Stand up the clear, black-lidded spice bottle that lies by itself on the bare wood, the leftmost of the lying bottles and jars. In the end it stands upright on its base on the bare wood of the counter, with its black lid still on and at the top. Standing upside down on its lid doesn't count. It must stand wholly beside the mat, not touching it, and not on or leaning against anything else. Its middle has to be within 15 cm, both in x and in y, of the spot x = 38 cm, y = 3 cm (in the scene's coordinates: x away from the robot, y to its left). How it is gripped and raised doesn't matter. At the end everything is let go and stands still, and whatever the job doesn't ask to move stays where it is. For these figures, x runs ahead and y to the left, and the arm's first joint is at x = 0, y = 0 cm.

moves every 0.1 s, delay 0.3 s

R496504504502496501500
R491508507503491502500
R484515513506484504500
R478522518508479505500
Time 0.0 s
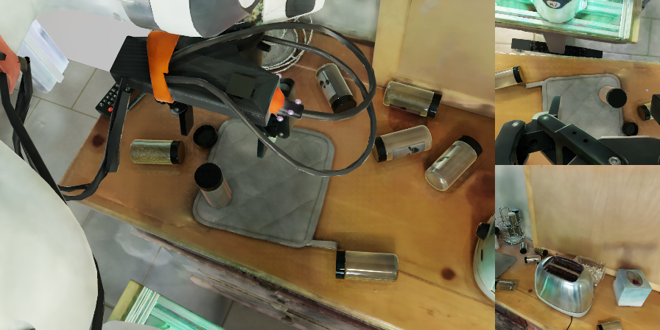C563 R473633321482596477406491534087e449568225

R474525521509476506500
R473527521509475506500
R473526522510475507500
R473526522510475507500
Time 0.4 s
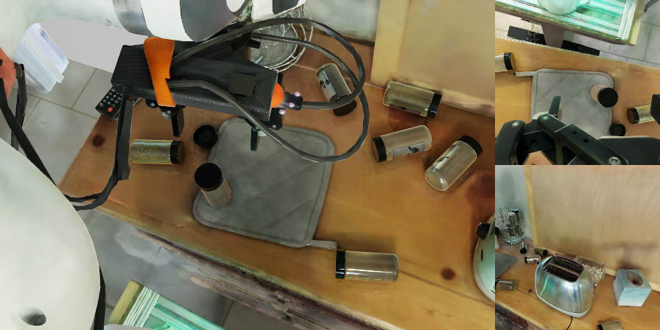C563 R469636325483596479403487519087e451568225

R473526522510474507500
R473526521510474507500
R473526521510474507500
R473526521510474507500
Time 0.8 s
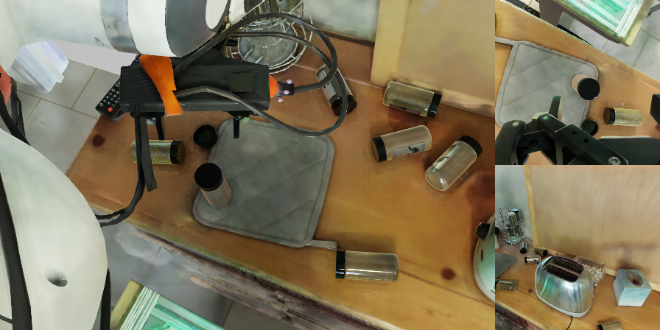C563 R462643331483597482402482493087e454567226

R473526522510474507500
R474526522510475507500
R474526522510475508500
R474526521510474508500
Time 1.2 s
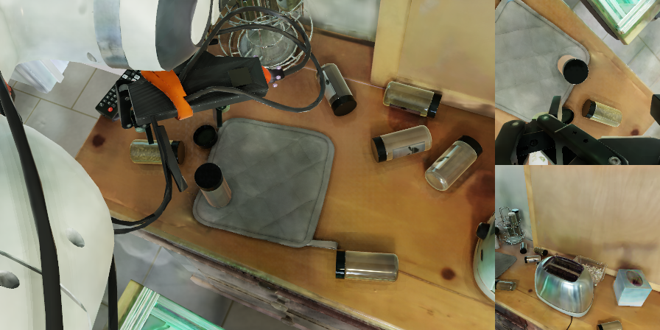C563 R454651337482597486408478466087e457566228

R474527521510474508500
R475527521510474508500
R476528521510475508500
R476528521510475508500
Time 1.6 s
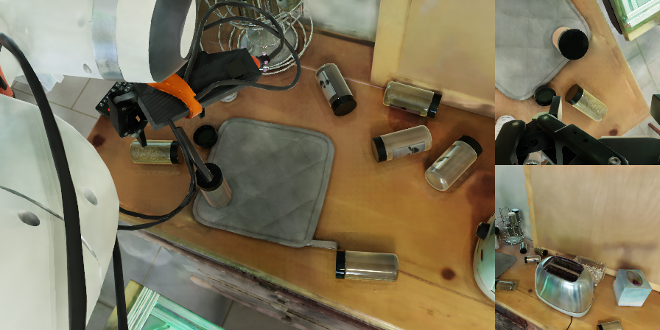C563 R447658343480597490422477442087e459565233

R477529520510475508500
R477529519510475508500
R479530519510474508500
R480531518510474508500
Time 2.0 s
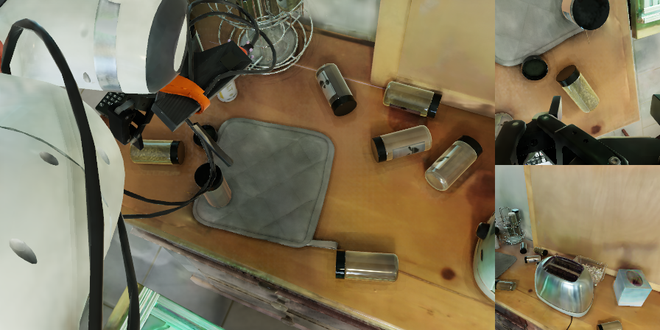C563 R440666349476597493441479422087e460563240

R482531517509476507500
R485529515509478507500
R488525512508482506500
R492521509506487505500
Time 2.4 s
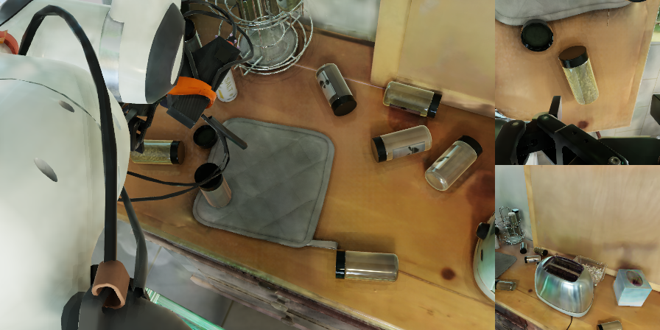C563 R434675353472596494464484408087e461562248

R495517507505491503500
R496514505504494503500
R497512505504496503500
R497511504504497503500
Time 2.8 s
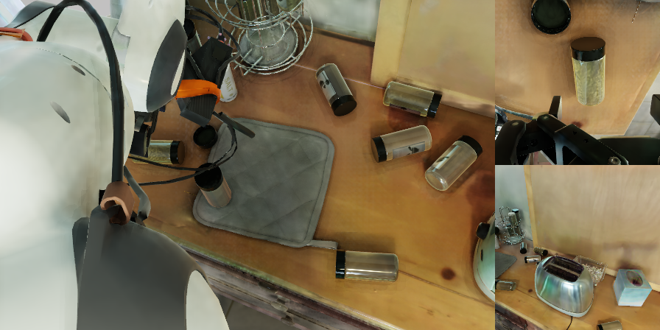C563 R431683356469595494481487403087e461562256

R498510504504497502500
R498510503503497502500
R498508503503497502500
R498506503503498502500
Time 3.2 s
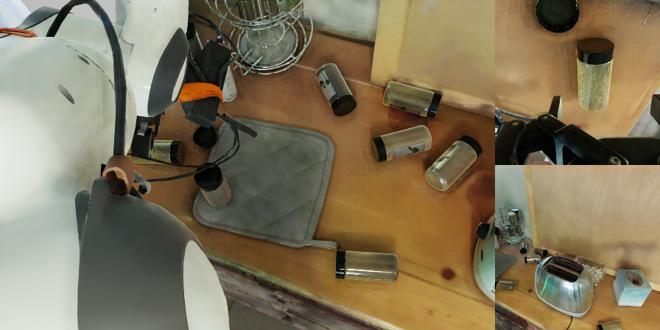C563 R430687357468595494486489402087e460562259

R499503503503499502500
R499501503503500502500
R499500503503500502500
R499500502503500502500
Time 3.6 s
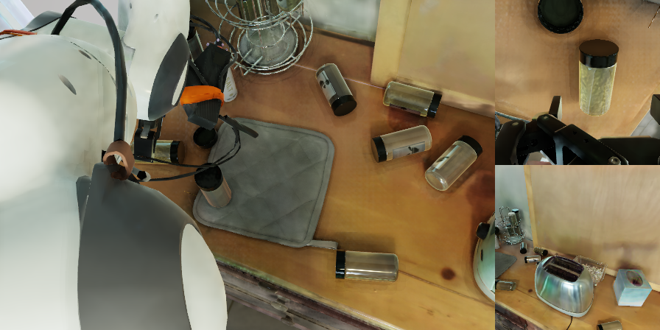C563 R430689357468594493488489401087e460562261

hold
hold
hold
hold
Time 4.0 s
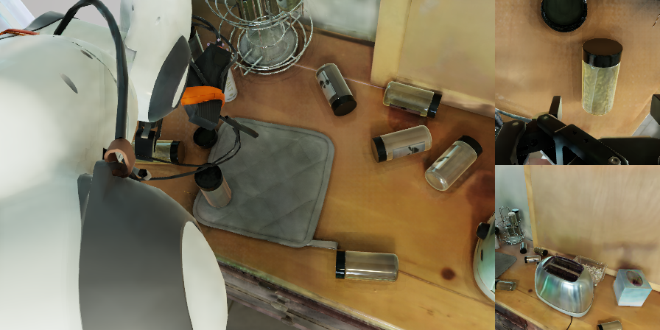C563 R429689358467594495488491401087e460562261

R500498499
R500498499
R500498499
hold
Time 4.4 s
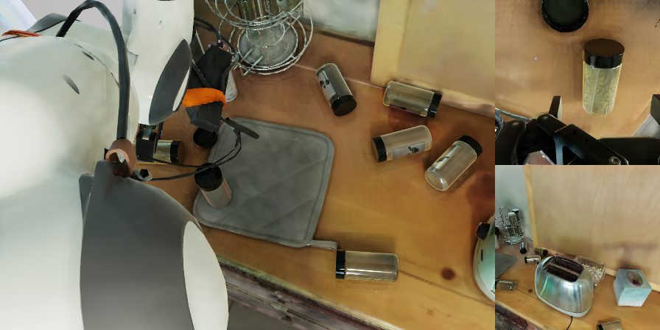C563 R429689358466594496488491401087e460562261

hold
hold
hold
hold
hold
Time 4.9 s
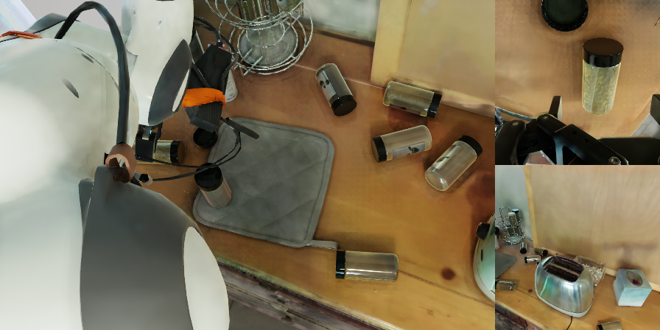C563 R429689357466594496488492401087e460562260

R501511499
R502520499
R502523499
R502526500499499499489
R501524501499499499489
R500522502499499499491
R500519503
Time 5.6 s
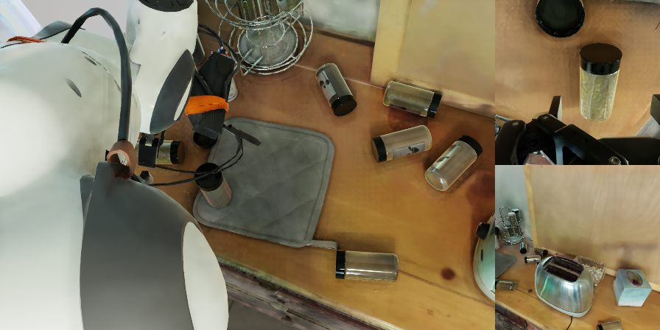C563 R430692356466594497488492401086e460562261

R500517503
R500516503
R499512503
R499512503500500500492
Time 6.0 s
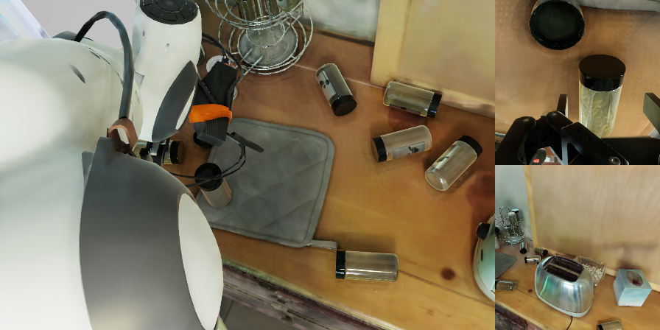C563 R430697356466594496488491401076e459563265

R499513503500500500492
R499511503500499500493
R499509502500499500460
R499507503500499499460
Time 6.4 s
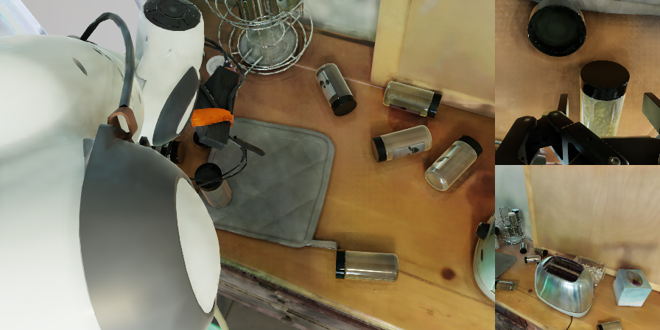C563 R430700356466594496488491401068e459563267

R499505503500499499460
R499505503500499499460
R499505503500500499460
R499505503500500500460
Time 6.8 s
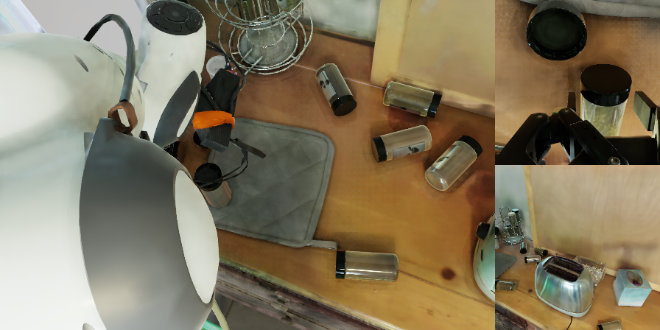C563 R430701355466594496488491401055e459563268

R499505502500500500460
R499505502499500500460
R500505502
R500505502
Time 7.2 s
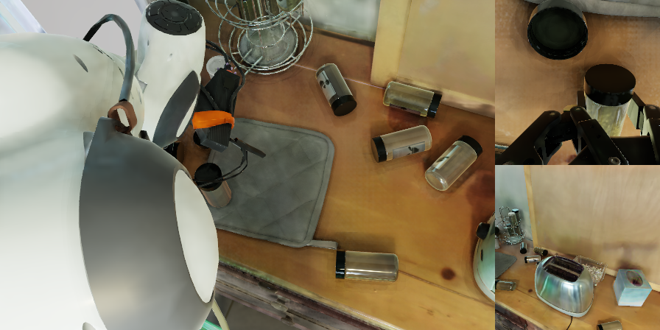C563 R430701356466594496488492401043e459563268

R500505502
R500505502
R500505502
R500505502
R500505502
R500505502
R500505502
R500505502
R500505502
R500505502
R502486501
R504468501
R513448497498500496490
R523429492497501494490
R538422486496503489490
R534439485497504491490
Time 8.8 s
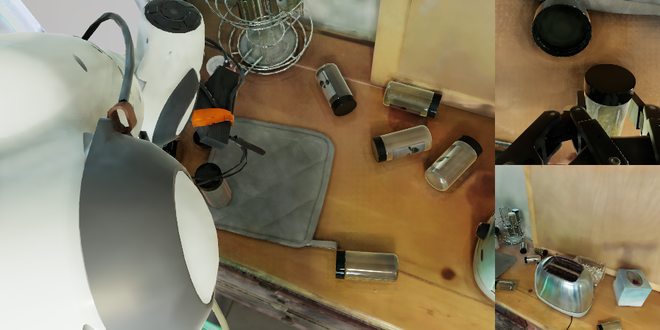C563 R430699357467594496489492401043e459563266

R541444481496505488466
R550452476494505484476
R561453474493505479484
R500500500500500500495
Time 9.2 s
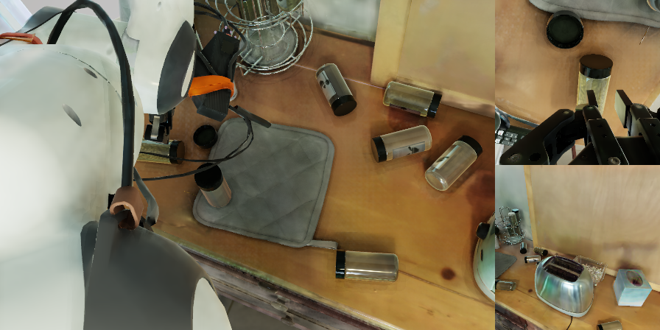C563 R437682356473596495488492401020e461562254

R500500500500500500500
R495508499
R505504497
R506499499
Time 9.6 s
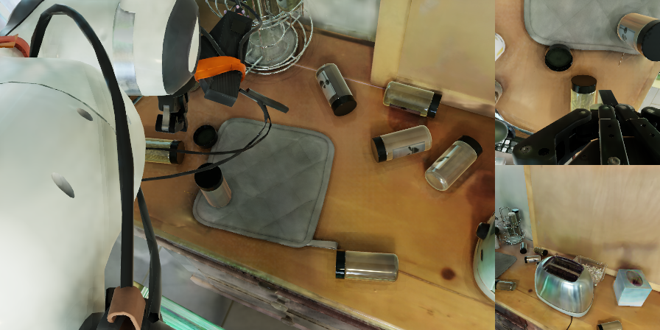C563 R445673353482598494487491401000e462562246

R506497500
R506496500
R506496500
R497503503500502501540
